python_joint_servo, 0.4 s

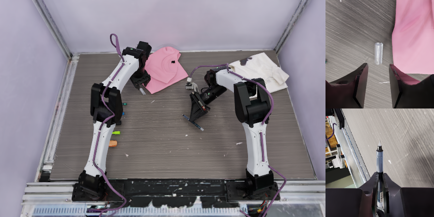R joints 15 134 97 -71 -57 -28, 304 -84 57, -38 77 -51, 33 -40 -85, 9. L joints -19 143 132 -67 -15 -51, 490 152 55, 27 17 -95, 54 -84 1, 33. Camera -159 15 966, 49 3 -87, 0 -100 -3
right.servo_j([0.262, 2.341, 1.698, -1.244, -0.993, -0.486])
right.gripper.move(0.009)
left.servo_j([-0.332, 2.494, 2.305, -1.167, -0.253, -0.883])
left.gripper.move(0.033)

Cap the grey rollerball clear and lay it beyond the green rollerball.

right.servo_j([0.259, 2.285, 1.700, -1.278, -1.046, -0.505])
right.gripper.move(0.000)
left.servo_j([-0.333, 2.501, 2.300, -1.155, -0.256, -0.862])
left.gripper.move(0.032)
